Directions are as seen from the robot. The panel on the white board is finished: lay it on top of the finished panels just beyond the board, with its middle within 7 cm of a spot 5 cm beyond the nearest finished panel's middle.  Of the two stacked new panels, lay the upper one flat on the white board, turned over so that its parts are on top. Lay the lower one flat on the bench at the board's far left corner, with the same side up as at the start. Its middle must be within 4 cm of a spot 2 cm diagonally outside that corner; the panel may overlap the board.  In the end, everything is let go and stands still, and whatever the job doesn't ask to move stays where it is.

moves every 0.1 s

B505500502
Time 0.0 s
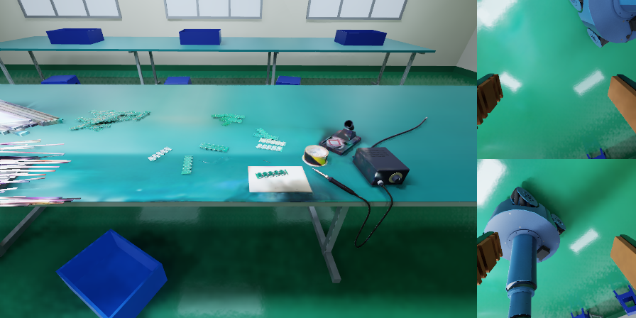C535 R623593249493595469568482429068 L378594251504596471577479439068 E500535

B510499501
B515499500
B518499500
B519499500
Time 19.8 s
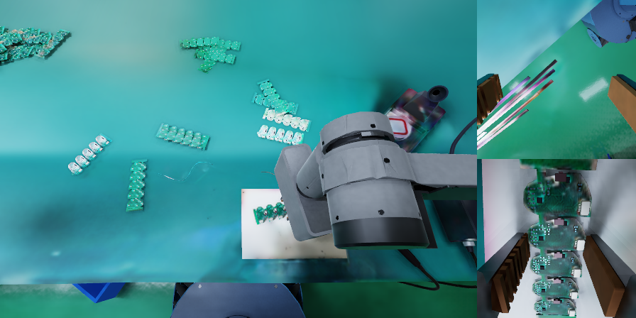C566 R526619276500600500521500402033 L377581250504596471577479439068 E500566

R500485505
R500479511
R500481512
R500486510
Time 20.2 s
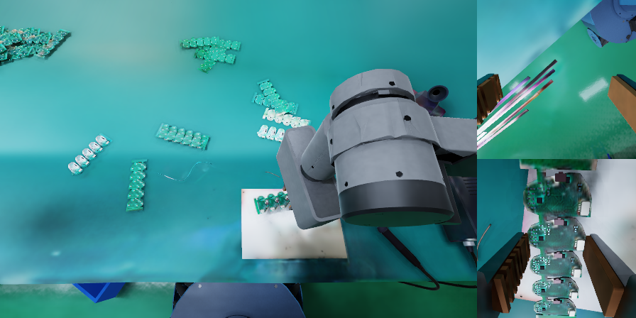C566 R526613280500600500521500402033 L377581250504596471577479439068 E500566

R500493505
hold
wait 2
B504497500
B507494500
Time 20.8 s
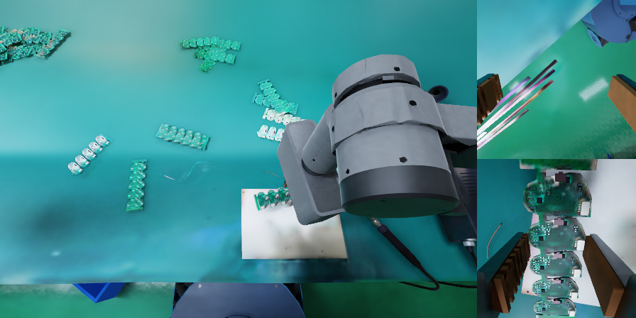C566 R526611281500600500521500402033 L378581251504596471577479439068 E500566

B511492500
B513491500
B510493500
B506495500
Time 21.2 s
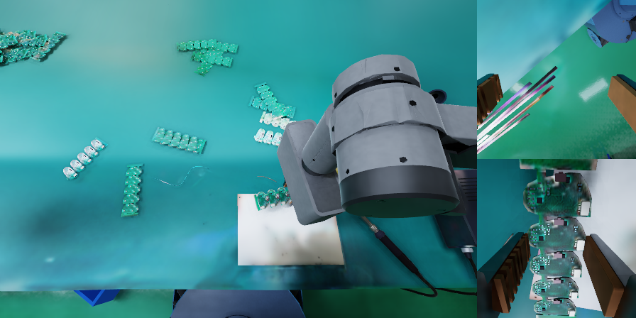C566 R524608279500600500521500402033 L376578248504596471577479440068 E500566

hold
hold
hold
hold
R500501504500498500500 L504502506500496501491
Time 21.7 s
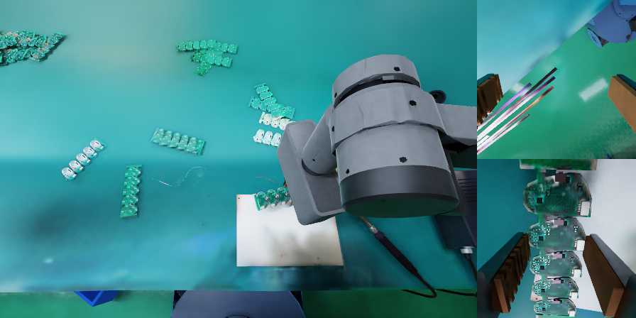C565 R527610280500600500522500403033 L379580248504596471578479441068 E500566

R501501509500495500500 L508505512500492501491
R504501516500491500500 L516509524501486502489
R505501522500487500500 L523511533502481503491
R505501526501486500500 L527512537502479504500
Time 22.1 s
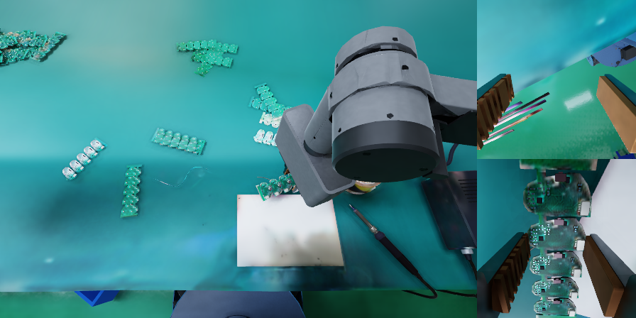C565 R528610289500600501539501408033 L387584259508596475591483463053 E500566

R506502527501485500500 L529514539502477504500
R506502527501485500500 L531514539502477504500
R505501527501486500500 L532514539501478504500
R505501527500485500500 L533514538501478503500
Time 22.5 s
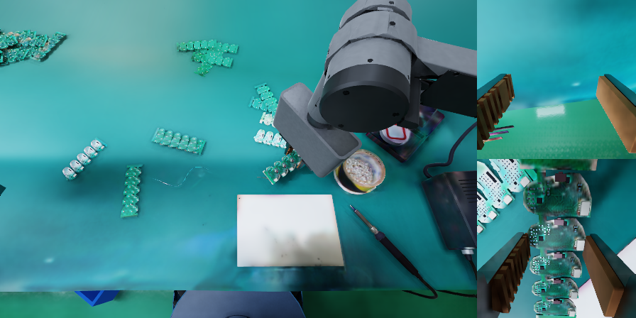C565 R531610301499600502560502420033 L400590276510597480599489498053 E500566

R506502527500485500500 L534514537502477503500
R506501528501486501500 L535514536502477504500
R505501527501485501500 L536513534502478504500
R505501527501485500500 L537513532502478504500
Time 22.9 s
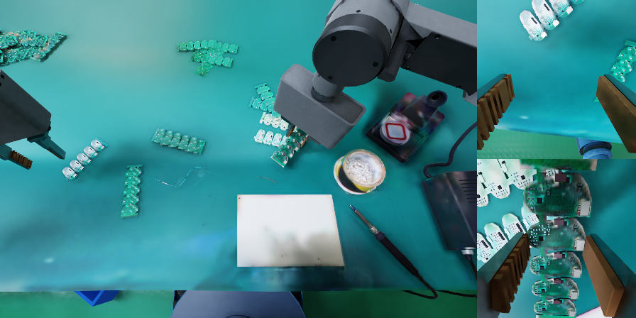C565 R533610312498600503576504435033 L413595290511598486595494530053 E500566

R505501528501486500500 L538514531502478504500
R504503524501487500500 L539513529502477504500
R504504520501489500500 L540513527501477504500
R502506513500494500500 L541513523502478504500
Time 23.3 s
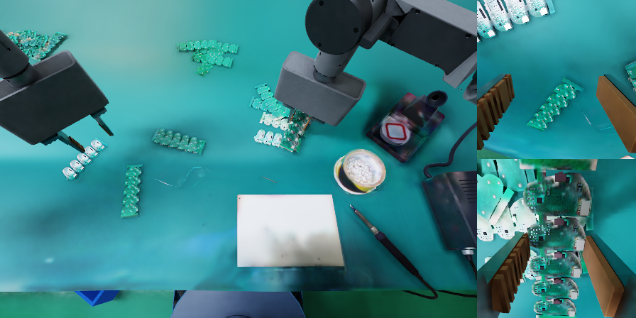C565 R535611323497600504588504453033 L432601305508599493575499566053 E500566

R500509508500498500500 L542513521502478504500
R499510505 L541512519502478504500
R500510503 L543512516502478504500
R500510502 L543512511502479504500
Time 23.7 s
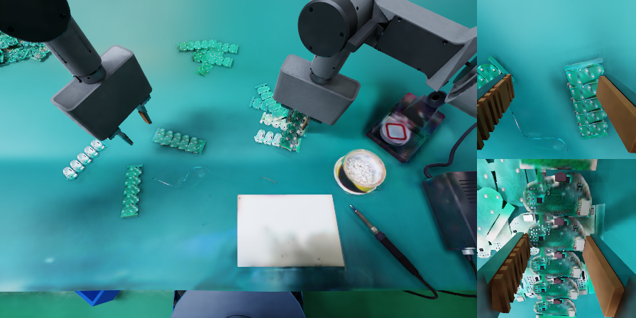C565 R535616326497600504589505454033 L449606313504600498546500589053 E500566

R500510502 L540512508501479503500
R500507502 L529508506501486502500
R500504501 L518505504501491502500
R500502501 L509503501500496501500
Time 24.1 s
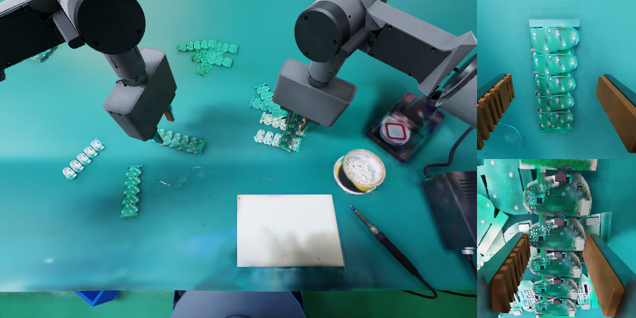C565 R535618326497600504589505454033 L460609316501600500528500596053 E500566

L502501500
hold
hold
R500500500500500500514
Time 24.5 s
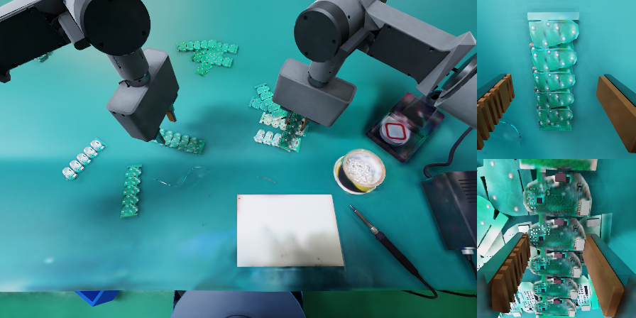C565 R535618326497600504589505454037 L461609316501600500528500596053 E500566

R500500500500500500508
hold
hold
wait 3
R500496499500500500505 L500503500
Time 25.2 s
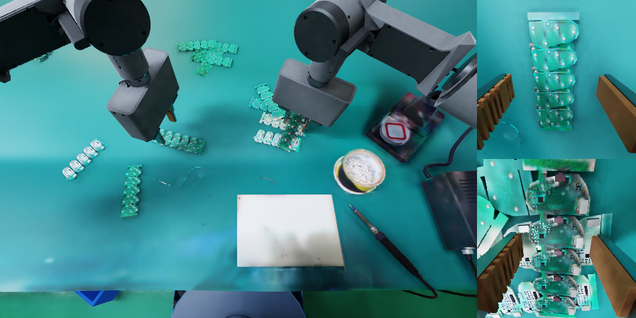C565 R535618326497600504589505454043 L461610316501600499528500596053 E500566

R500491499500500500505 L501506500500499500500
R502480498 L501511499
R503471496 L501514499501499500500
R508465489 L501513499
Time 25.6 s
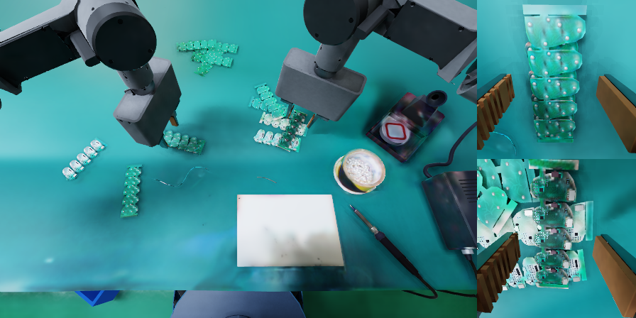C565 R535611325497600504589504455046 L461614315501600500527500596053 E500566

R513461482 L500512500
R513467484 L500509500
R510477488 L500506500
R506488495 L500503500
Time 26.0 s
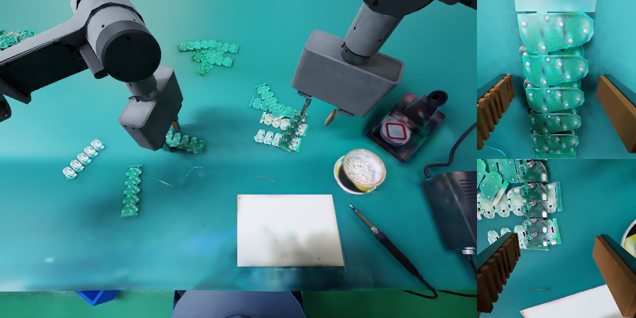C565 R540598318497600504589504455046 L461618315501600500526500596053 E500566

R502498499 L500501500
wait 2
L500501500
hold
L500502500
hold
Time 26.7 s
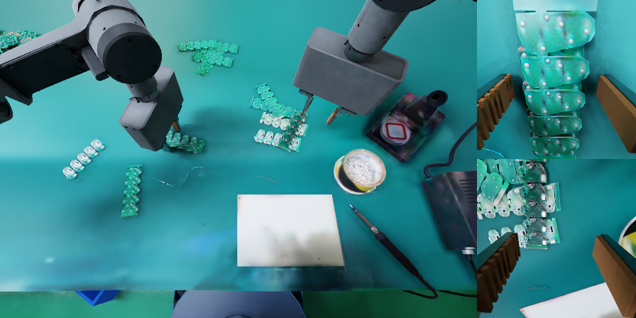C565 R540596318497600504589504455046 L461618315501600500526500596053 E500566

L500502500
L500502500
L500502500
L500502500
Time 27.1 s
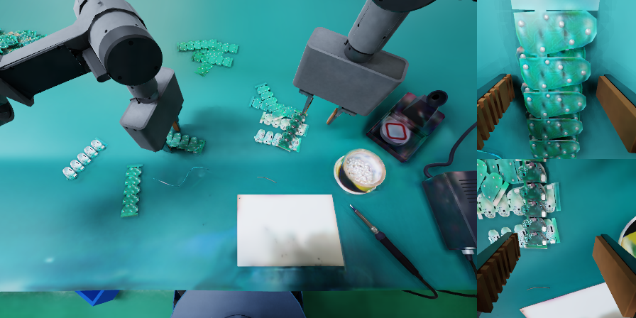C565 R540596318497600504589504455046 L461619315501600500526500596053 E500566

L500502500
L500502500
L500502500
L500502500
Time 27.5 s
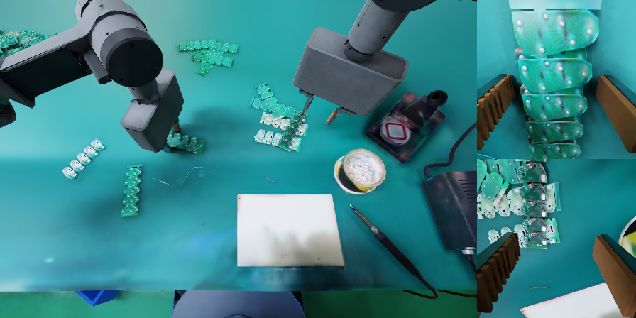C565 R540596318497600504589504455046 L461619315501600500526500596053 E500566

L500502500
L500500500
hold
L500500500
L501499500
hold
L500497499
L500494499
L500497500500500500495
L500500500500500500495
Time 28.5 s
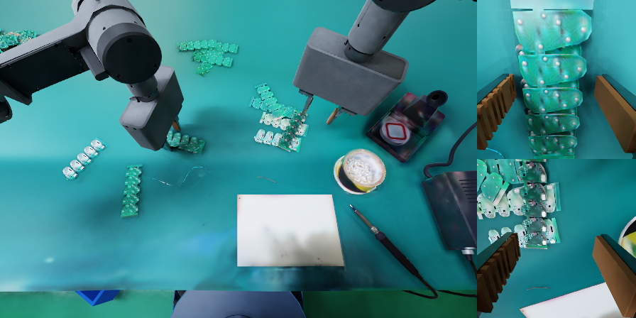C565 R540596318497600504589504455046 L462618316501600501526499596050 E500566

L500500500500500500491
L500501500500500500491
L500501500500500500491
L500500500500500500491
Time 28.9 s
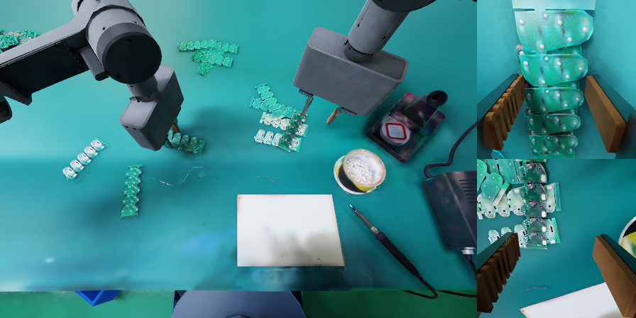C565 R540596318497600504589504455046 L462618316501600501527499596037 E500566

L500500500500500500491
L500501500500500500491
L500501500500500500491
L500500500500500500495
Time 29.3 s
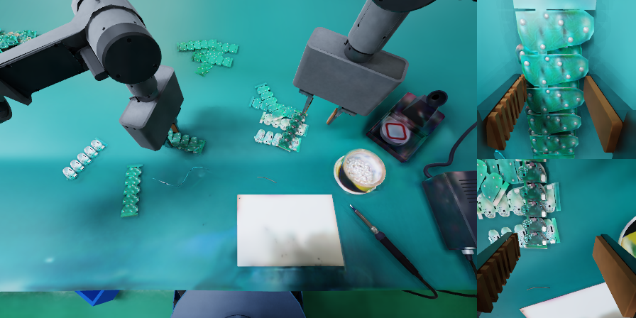C565 R540596318497600504589504455046 L462618316501600501526499596036 E500566

L500500500500500500495
L500500500500500500495
L500500500500500500505
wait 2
L500496500
L500491500
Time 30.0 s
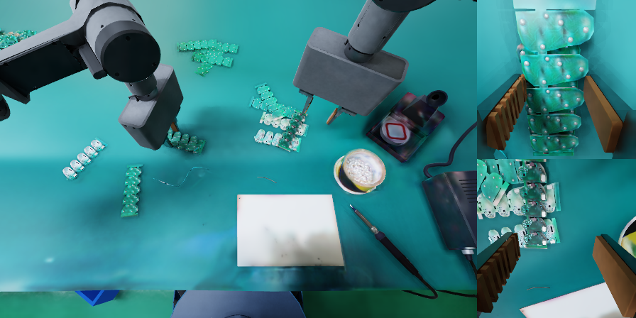C565 R540596318497600504589504455046 L462617316501600501526499596036 E500566

L506481497
L512474494
L513477493
L512481493
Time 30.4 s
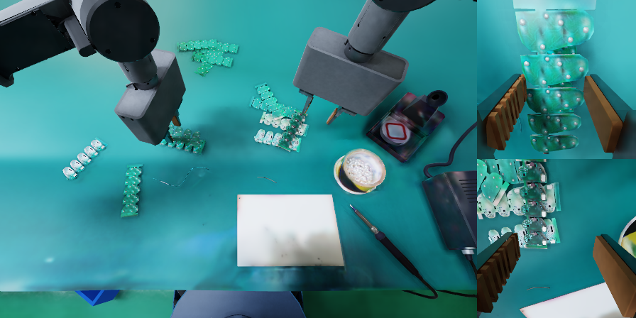C565 R540596318497600504589504455046 L466607313501600501526499597036 E500566

L507490496
L502498499
hold
hold
R498497498498501503500 L503497499499500497500
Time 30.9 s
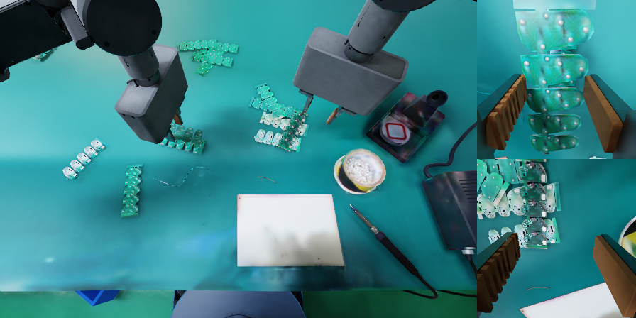C565 R540596318496600503589505454046 L467605312501600501526499596036 E500566

R496495497496502506500 L506493497499499495500
R494490494493504512500 L510486495500498490500
R491485491490505517500 L514481493500498486500
R490482491489506520500 L516478491500498484500
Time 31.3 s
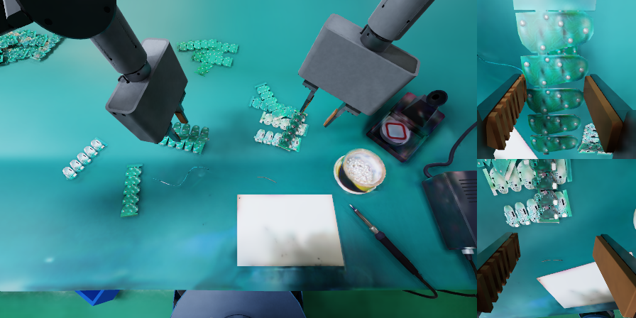C565 R538592315480598494585514449046 L471600310515599500524496597036 E500566

R490482491489506520500 L517476491500498483500
R490482489489506520505 L517476491499498484500
R490481490489507521505 L517476492499497484500
R490481490488507521500 L517476492500498483500
